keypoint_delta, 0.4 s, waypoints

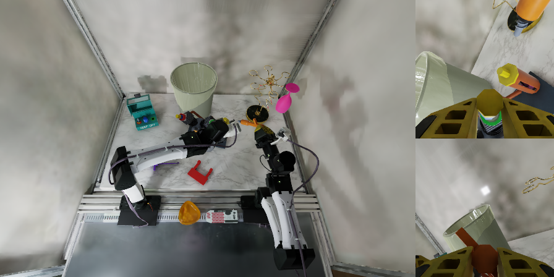R 245 616 428, -27 -18 94, 79 51 33, 18. L 88 654 467, 41 41 82, 43 70 -57, 18. Camera 952, 2 86 51, 100 -2 0

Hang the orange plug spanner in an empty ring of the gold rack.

R500500500514509506486491494 L500504500492488509508513489
